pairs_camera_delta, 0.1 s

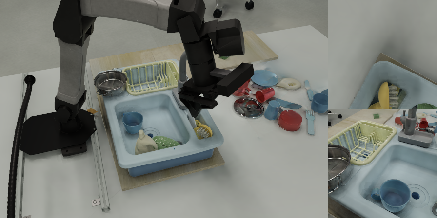R 91 -4 782, 28 80 52, -70 55 -47, 51. Camera 701, 0 -73 -68

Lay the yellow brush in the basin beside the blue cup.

position x=+8 y=+26 z=+12 rotation rx=-1.0 ry=-1.4 rz=+0.1 grip=+1
